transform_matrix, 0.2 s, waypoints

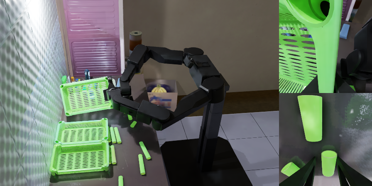R 602 -35 12, 0 0 -100, 100 5 0, 39. L 698 18 200, 14 -86 -48, -98 -17 3, 12. Base. Camera 723 1526 1223, -11 -82 -56, -99 14 0
right matrix: -0.051 0.999 -0.001 0.602 0.999 0.051 0.001 -0.035 0.001 -0.001 -1.000 0.012; gripper: 0.039
left matrix: 0.106 -0.985 0.137 0.698 -0.474 -0.171 -0.864 0.018 0.874 0.027 -0.485 0.200; gripper: 0.012
base: 0.000 0.000 0.000

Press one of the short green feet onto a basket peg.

right matrix: -0.042 0.999 -0.002 0.605 0.999 0.042 0.000 -0.036 0.000 -0.002 -1.000 0.011; gripper: 0.033
left matrix: 0.106 -0.985 0.136 0.698 -0.473 -0.170 -0.864 0.017 0.875 0.027 -0.484 0.200; gripper: 0.000
base: 0.000 0.000 0.001
